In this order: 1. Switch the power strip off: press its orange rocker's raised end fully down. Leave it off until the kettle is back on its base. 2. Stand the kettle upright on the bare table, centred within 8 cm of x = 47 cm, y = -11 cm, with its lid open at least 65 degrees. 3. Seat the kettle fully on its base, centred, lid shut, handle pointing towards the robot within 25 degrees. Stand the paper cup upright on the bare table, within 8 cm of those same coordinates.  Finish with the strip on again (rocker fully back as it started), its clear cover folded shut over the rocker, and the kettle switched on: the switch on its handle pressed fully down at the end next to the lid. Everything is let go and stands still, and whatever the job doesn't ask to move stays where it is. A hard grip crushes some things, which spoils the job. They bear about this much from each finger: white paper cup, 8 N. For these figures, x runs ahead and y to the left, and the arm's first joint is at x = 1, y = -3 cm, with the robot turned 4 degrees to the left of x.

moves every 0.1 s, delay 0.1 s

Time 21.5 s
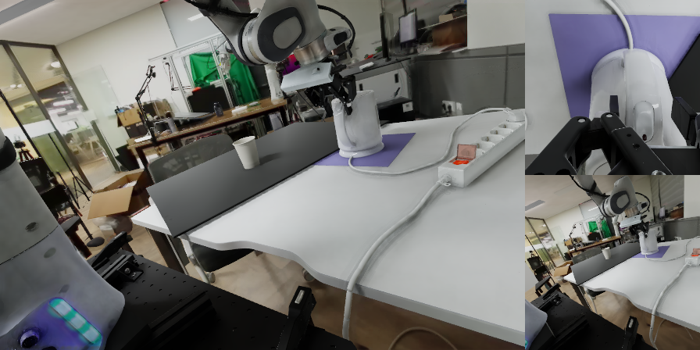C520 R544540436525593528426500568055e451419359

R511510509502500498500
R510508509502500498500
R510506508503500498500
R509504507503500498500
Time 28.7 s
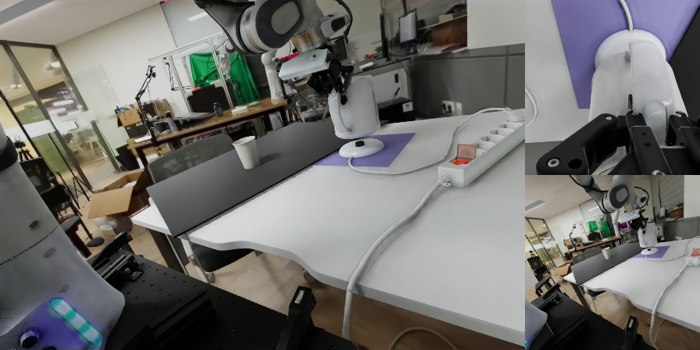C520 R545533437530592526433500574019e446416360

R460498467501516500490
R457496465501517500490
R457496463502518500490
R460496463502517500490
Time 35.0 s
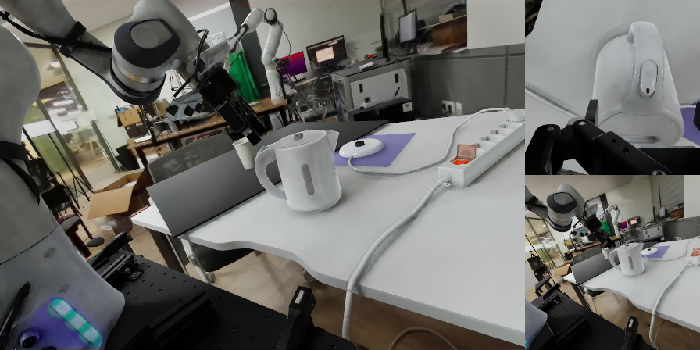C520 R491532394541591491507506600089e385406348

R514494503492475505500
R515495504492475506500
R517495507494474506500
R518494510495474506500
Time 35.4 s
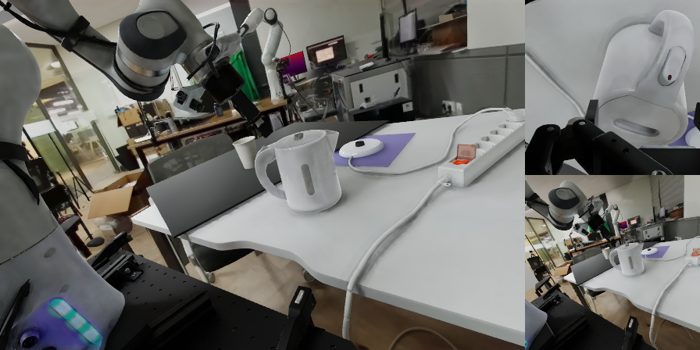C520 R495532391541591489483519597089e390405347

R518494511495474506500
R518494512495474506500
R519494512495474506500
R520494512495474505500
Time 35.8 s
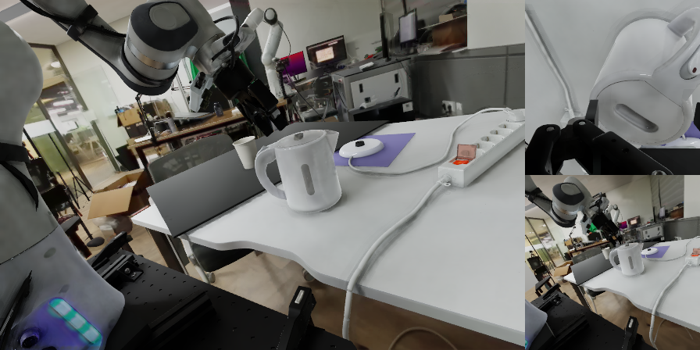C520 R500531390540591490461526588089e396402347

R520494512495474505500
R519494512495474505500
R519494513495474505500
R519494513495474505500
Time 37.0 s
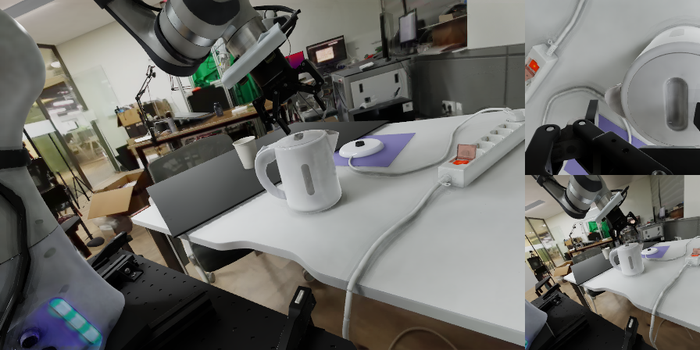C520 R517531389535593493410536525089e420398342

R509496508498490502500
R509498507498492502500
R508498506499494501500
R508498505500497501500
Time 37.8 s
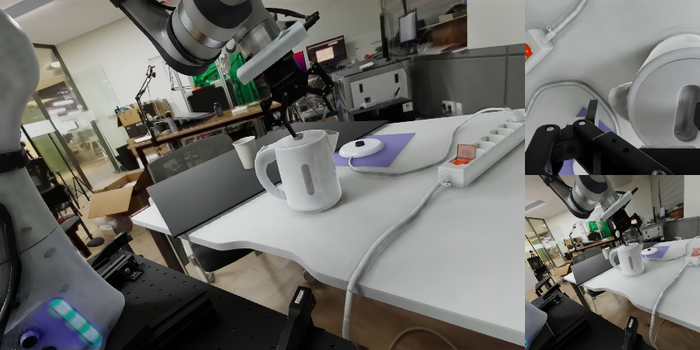C520 R519534389532595493406533514089e424399343

R508495507
R507494507
R506494507
R506494507
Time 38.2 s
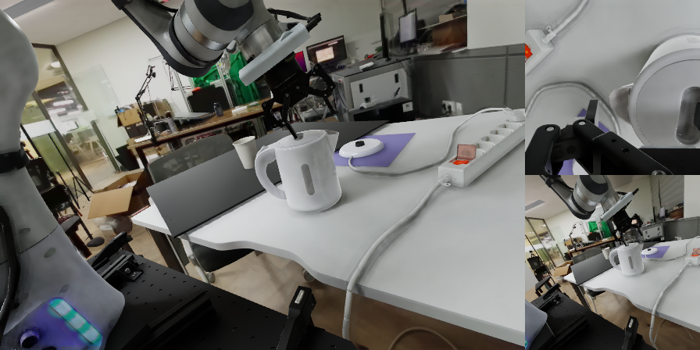C520 R520534389532594493407533513089e425399344

R505495506
R504496504
R502498502
hold
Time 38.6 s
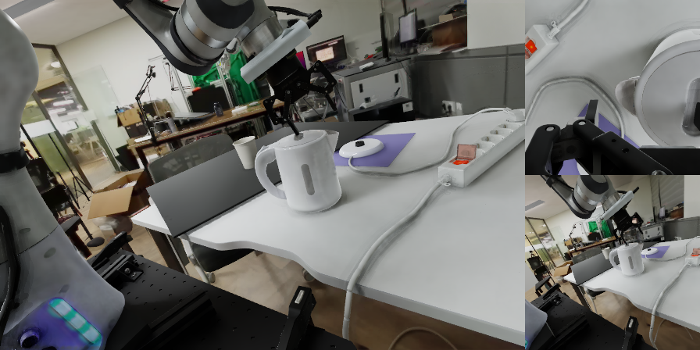C520 R521533391533594494407534514089e424399344

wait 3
R500501499
R500502499500500499500
R501505499500500497500
R501507499500500496500
R500510498499500496500
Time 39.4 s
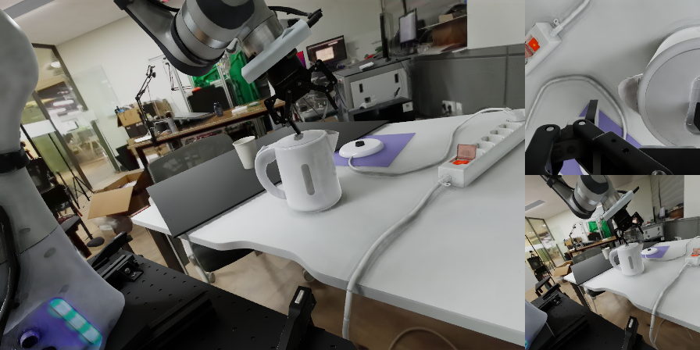C520 R522533391535594495407535513089e424400345

R499512498499501495500
R498511498499501494500
R498509499498501492500
R497505499498501489500
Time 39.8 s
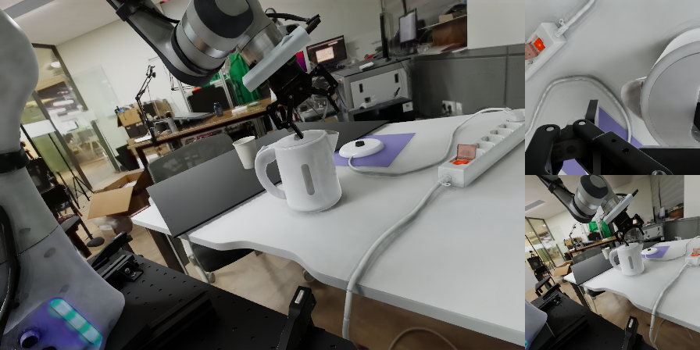C520 R523535391539592494409540513089e422402350

R497501499497500486500
R496499497496500484500
R495498496496500483500
R494496495495501482500
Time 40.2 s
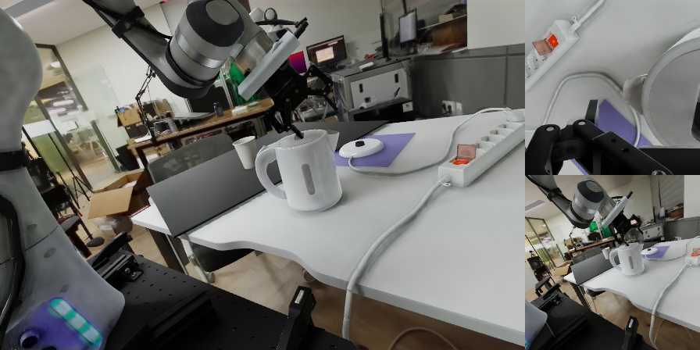C520 R523534392551586494415552513089e413406357

R494495495495501482500
R493493494495501481500
R493493494495502481500
R492493493496502481500
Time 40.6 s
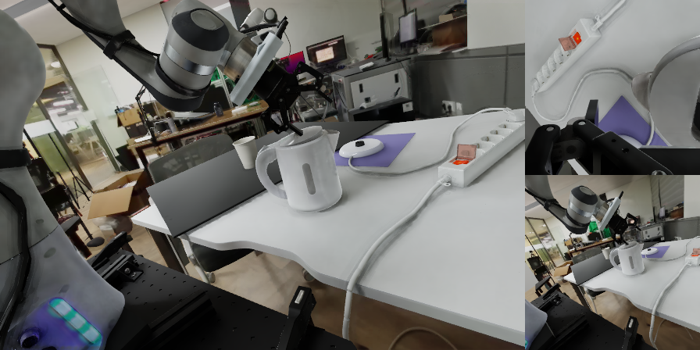C520 R522530392564577492424564511089e400413364

R493493493496502482500
R493497493497502486500
R494500493497502490500
R493499493499502499500
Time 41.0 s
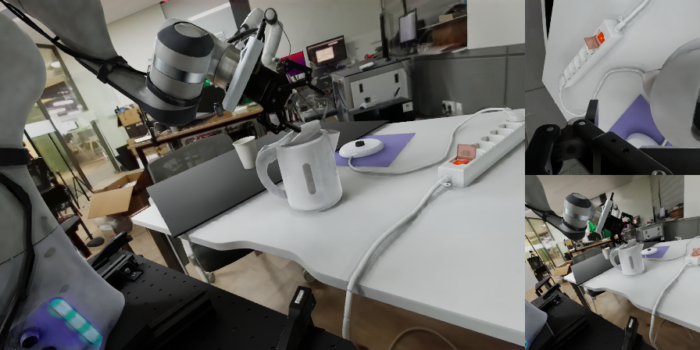C520 R522527392574566490434575509089e388421369

R491498493500502506500
R487495493502502516500
R483492494503501524500
R481497497504500531500
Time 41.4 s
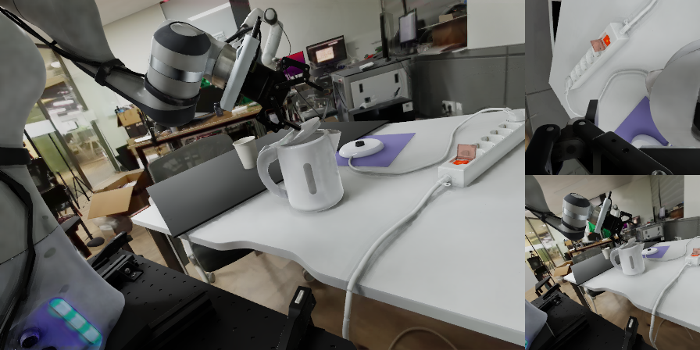C520 R521525391573567488434574510089e387420367

R481506501505499535500
R481516503506498538500
R482520506507497538500
R486519507508497537500
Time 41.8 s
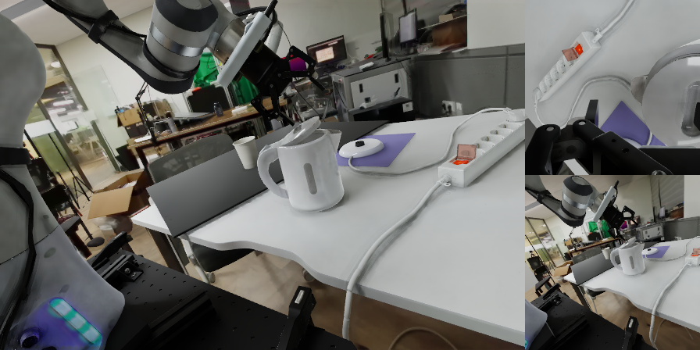C520 R518525389550586488415552514089e404404352

R488516509509497536500
R489511511510497534500
R490506513510497533500
R490503512509497531500
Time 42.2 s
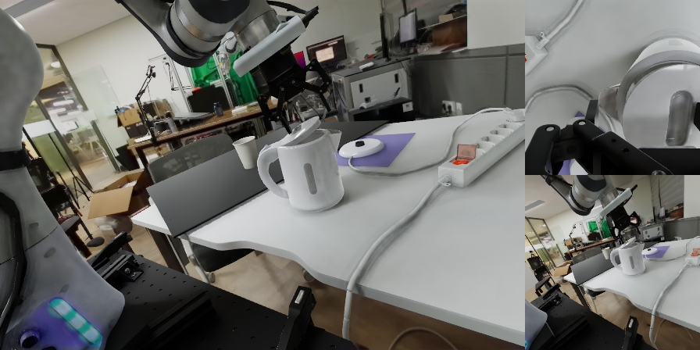C520 R516532389519598494404520517089e423399344

R490505510507497530500
R490506508505497528500
R492508506503497525500
R489507505501497518500
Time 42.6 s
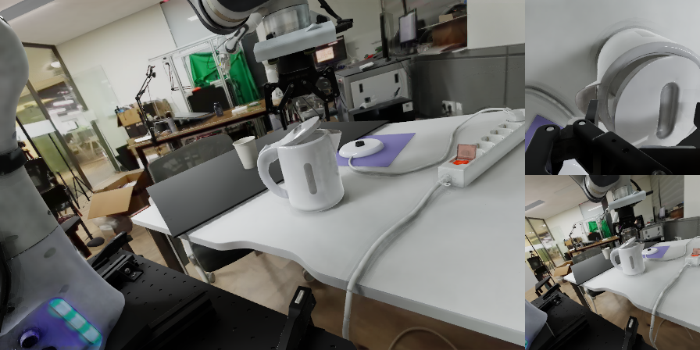C520 R514533391493600502402493517089e430400344

R486505505500497513500
R481500505499497508500
R478493505500498505500
R479485504500498503500
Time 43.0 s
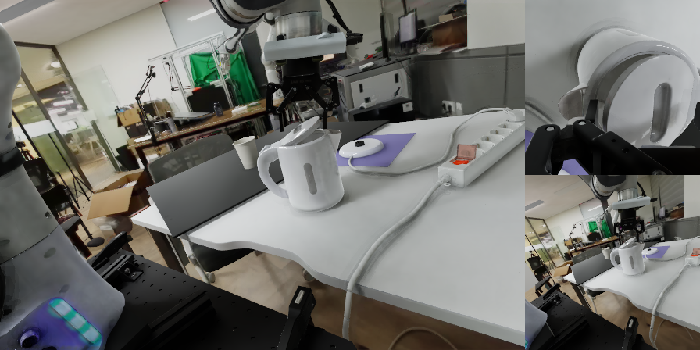C520 R510535392482598502403481515089e432403348

R478477503
R475470500
R471466498
R465467497500500503500
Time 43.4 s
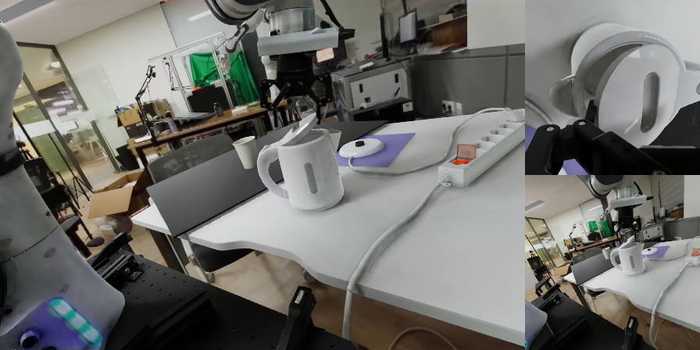C520 R508530394482598502403482514089e431401344

R461469497500500503500
R458474497500500504500
R456478497500500504500
R456484496500500504500
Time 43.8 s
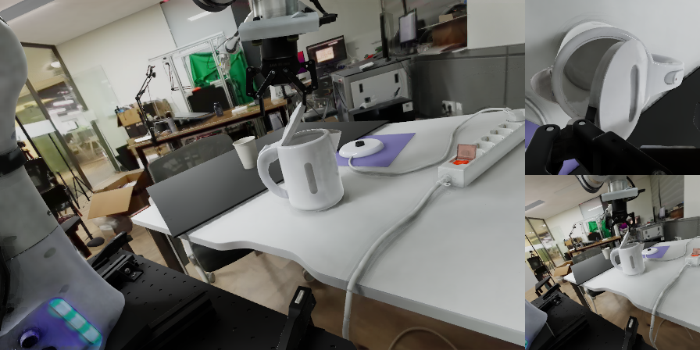C520 R501523396482598502403482514089e430397334

R457487496500500503500
R463490495
R470492495
R479494495
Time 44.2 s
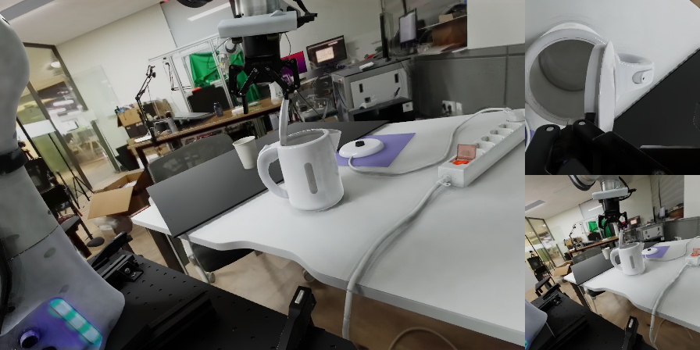C520 R493520396480598503403480515089e430395326

R485496495
R489497495
R491498495
R500498494499500498500
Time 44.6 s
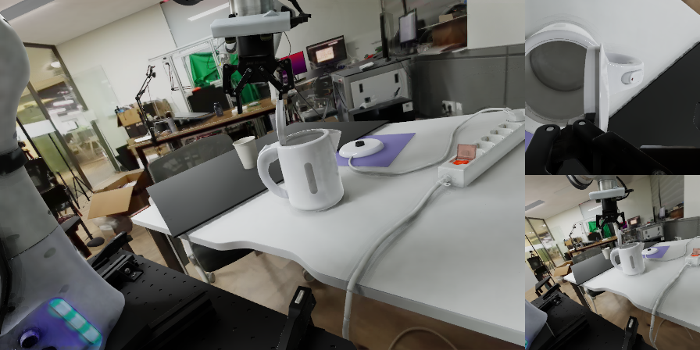C520 R491520396479598503403479515089e430394323

R507498494499500496500
R509498495500500496500
R513498495499500496500
R515499495499500496500
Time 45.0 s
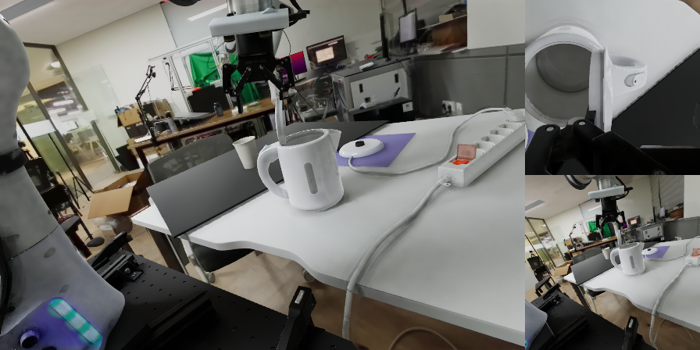C520 R492519395483598502403482514089e430394321

R516499495499500496500
R517499495499501496500
R517499495499501496500
R515499495499501496500
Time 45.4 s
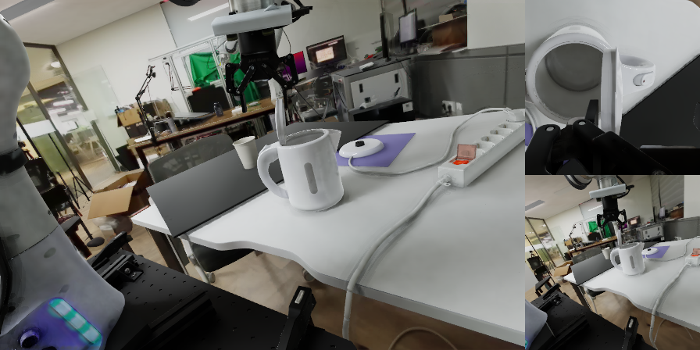C520 R495519395485599502402485514089e430394321

R516500495499500496500
R516500495498500496500
R514500495498500497500
R512500495498500497500
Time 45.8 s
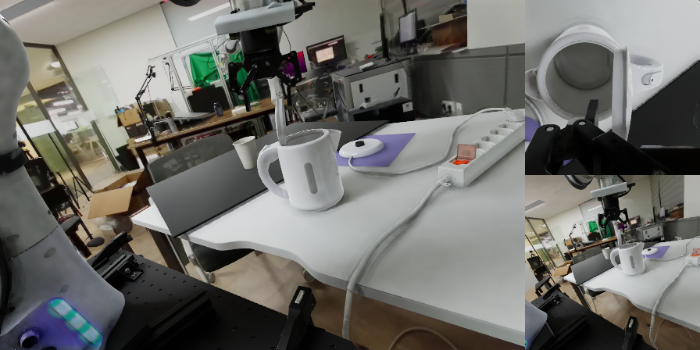C520 R497519395488599502402488514089e430394321

R511500496
R510500496
R509500496
R509500496
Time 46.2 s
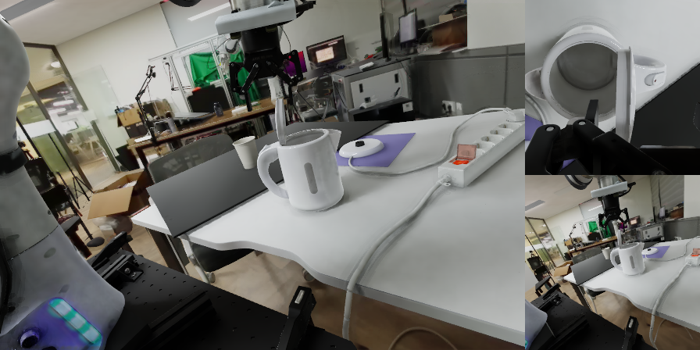C520 R498519394489599502402489514089e430394321

R508500497
R507501498
R504501499
R502501500
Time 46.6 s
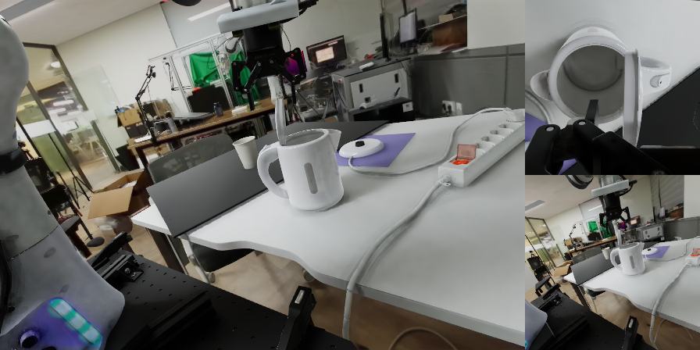C520 R499519393490599501402490515089e430394321

hold
hold
hold
hold
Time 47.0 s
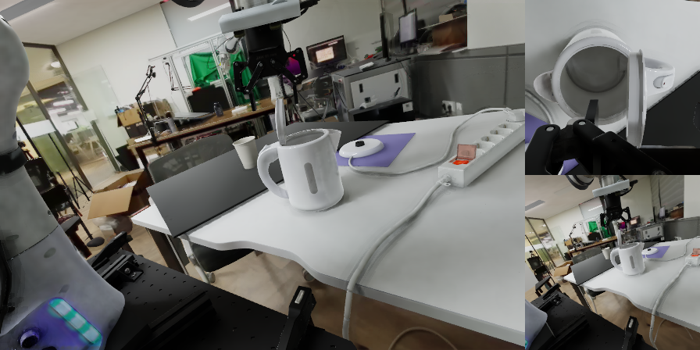C520 R500519393490600501402490515089e430394322

hold
R503501500
R507502500500500499500
R519504499500499496500
R530507498500498494500
R539510497499498492500
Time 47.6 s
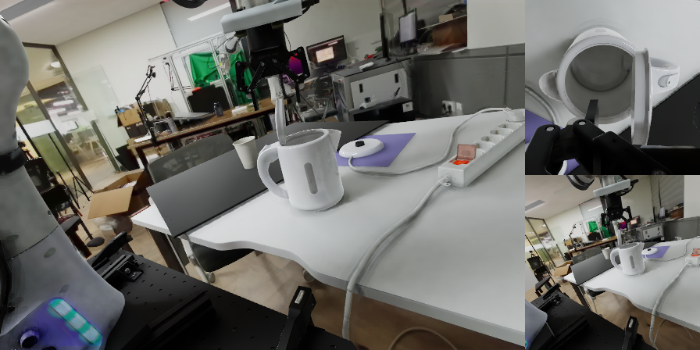C520 R504519393493600500401493515089e430395325

R544513496499497492500
R545517497499498492500
R545521497499498493500
R542527497499499495500
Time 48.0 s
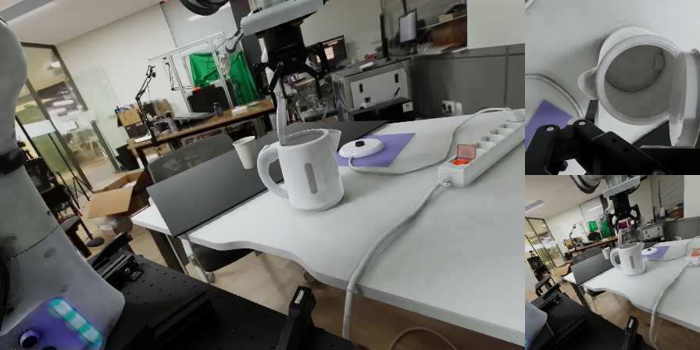C520 R516523392502600499401502514089e431397333

R538530497499499496500
R528526499
R522526500
R517523502
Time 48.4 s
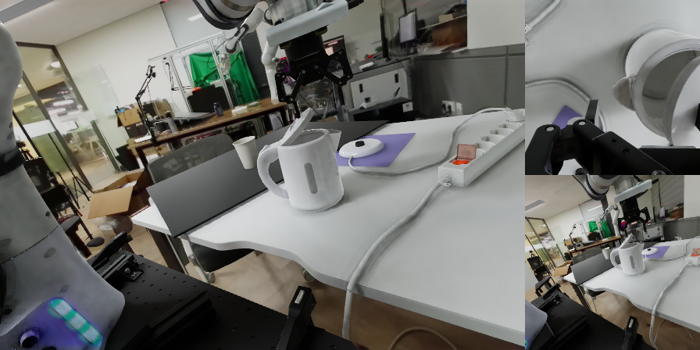C520 R524530390506600497401506514089e432401344

R514521502
R511515502
R508514502
R506513503503499501500
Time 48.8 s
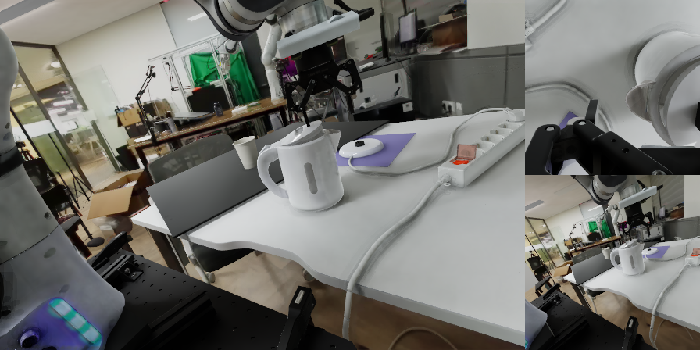C520 R527535390506600496401506513089e434404350

R505512503503499501500
R504512503
R504512503
R503511503
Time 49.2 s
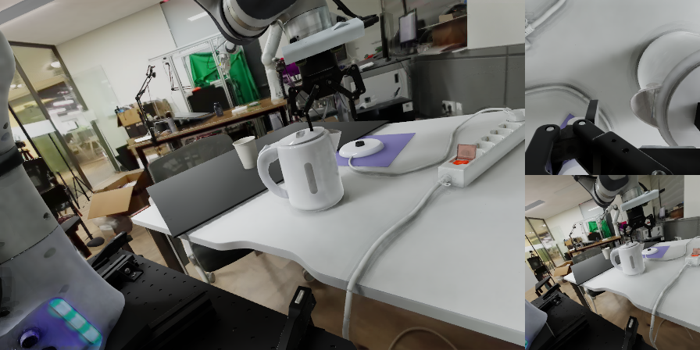C520 R528537390505600497401506513089e435406352

R502511503
R502509503
R501509502
R500509502
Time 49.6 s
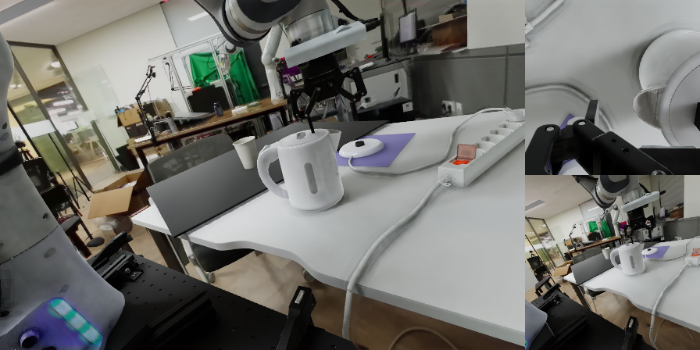C520 R529538390505600497401506513089e436406352

R500509502
R500509502
R500509501
R499508500
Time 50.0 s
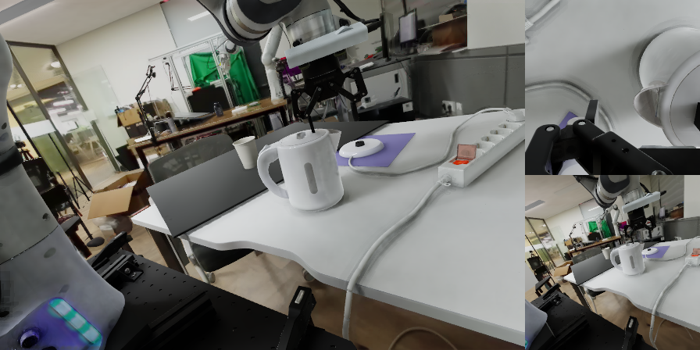C520 R529538391505600499401505513089e436406352

R499508500
R499508499
R499508499
R499508499
R499508499
R499508499
R499508499
R499508499
R499502499
R499497499
R497486500500502499500
R495476500500503499500
R489475501502510498500
R481476502503516497500
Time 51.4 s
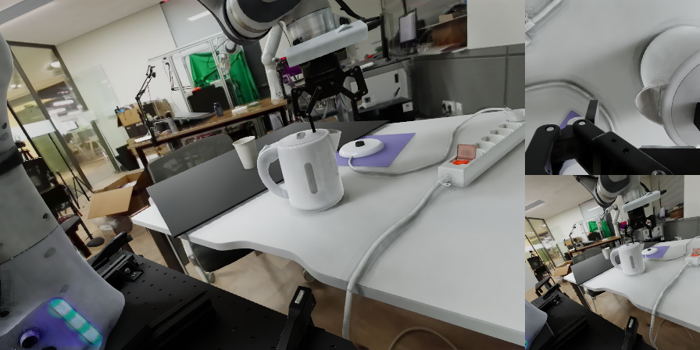C520 R530536391507600499401507515089e435405351

R472481501505521496500
R466487500506524496500
R463491499507525496500
R462492499507526496500
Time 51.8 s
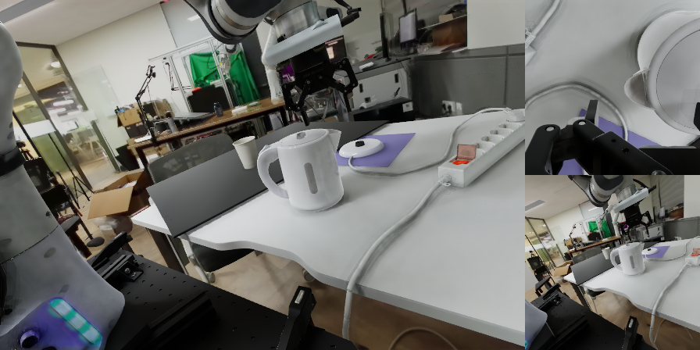C520 R525533393513599500408512537089e431402348

R462493499508526496500
R462493500508526497500
R461495500509525497500
R462496501509525498500
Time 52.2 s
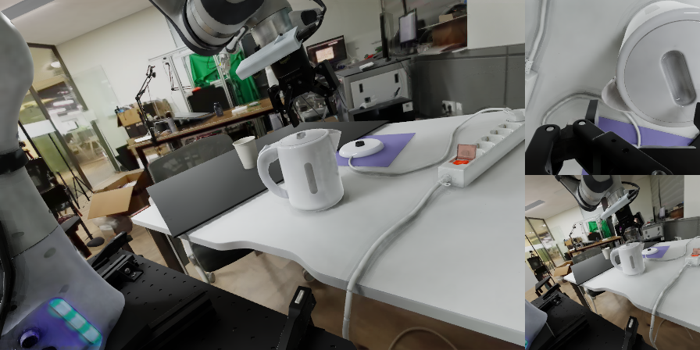C520 R518532394521598500422516560089e427399342

R461497501509525498500
R461498502510526499500
R460500503510526499500
R460502503511526500500
